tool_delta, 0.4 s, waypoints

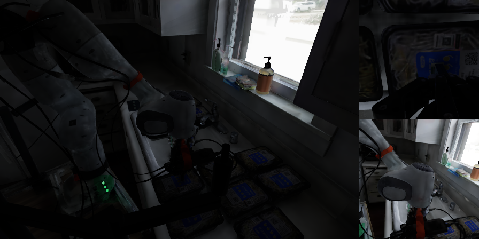R 7 581 514, 1 100 0, -93 1 -37, 0. Camera 673, 0 53 85, 100 0 0

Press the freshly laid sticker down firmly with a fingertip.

R493498495500500500500
